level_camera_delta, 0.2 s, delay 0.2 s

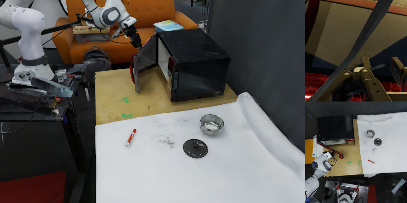R -75 655 1395, 48 87 -9, 15 2 99, 34. Camera 899, 0 62 79, 100 0 0

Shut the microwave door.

R581491472503470501501
